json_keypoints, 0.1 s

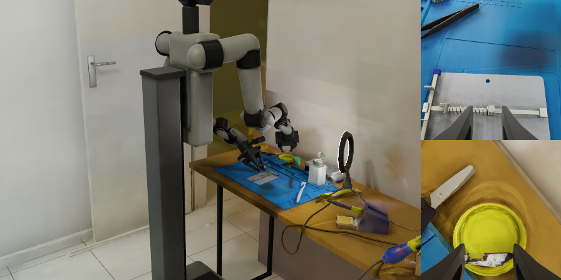R 549 -23 54, 37 30 -88, 73 -68 8, 37. L 323 -84 40, 6 -78 -62, -100 -7 0, 22. Base. Camera -979 -1384 837, 58 74 -34, 78 -62 0
{"right": {"points": [505.3, -58.9, 159.7, 528.3, -4.0, 51.6, 570.3, -42.9, 56.0]}, "left": {"points": [315.7, 9.6, 114.9, 301.4, -85.4, 39.9, 343.6, -82.4, 40.1]}, "base": [0.0, 0.0, 0.000]}

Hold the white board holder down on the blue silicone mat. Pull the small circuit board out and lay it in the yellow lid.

{"right": {"points": [504.5, -55.9, 158.3, 529.6, -2.7, 50.6, 567.3, -38.1, 54.3]}, "left": {"points": [314.8, 8.6, 115.0, 299.6, -86.6, 40.3, 342.8, -83.6, 40.3]}, "base": [-0.2, 0.0, 0.000]}
